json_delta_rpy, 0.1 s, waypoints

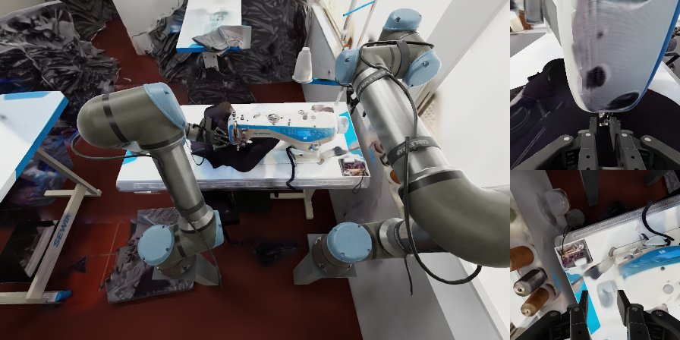R 432 -390 332, 0 0 -100, 30 95 0, 39. L 528 108 41, 3 -88 -47, -100 -4 0, 20. Camera -172 -19 928, 52 1 -85, -1 -100 -2

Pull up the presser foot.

{"right": {"position": {"x": 0.0, "y": -0.6, "z": 0.0}, "rotation": {"roll": 0.0, "pitch": 0.0, "yaw": -0.1}}, "left": {"position": {"x": 0.0, "y": -4.0, "z": -2.0}, "rotation": {"roll": -0.1, "pitch": 0.0, "yaw": -0.1}, "grip": 0.24}}
